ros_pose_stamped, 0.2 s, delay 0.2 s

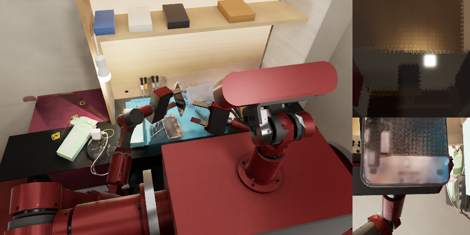R 543 -50 172, 52 85 3, -3 6 -100, 92. L 638 15 180, 55 -80 -23, 1 -27 96, 76. Camera -185 177 962, 66 -13 -74, -19 -98 0
right_pose: {position: {x: 0.5433, y: -0.0495, z: 0.1716}, orientation: {x: -0.663, y: 0.208, z: -0.177, w: 0.697}}
right_gripper: {position: 0.0920}
left_pose: {position: {x: 0.6382, y: 0.0154, z: 0.1804}, orientation: {x: 0.764, y: 0.176, z: 0.228, w: 0.577}}
left_gripper: {position: 0.0763}

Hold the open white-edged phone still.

right_pose: {position: {x: 0.5261, y: -0.0538, z: 0.1591}, orientation: {x: -0.760, y: 0.195, z: -0.219, w: 0.580}}
left_pose: {position: {x: 0.6486, y: 0.0275, z: 0.1721}, orientation: {x: 0.833, y: 0.154, z: 0.247, w: 0.470}}
left_gripper: {position: 0.0619}
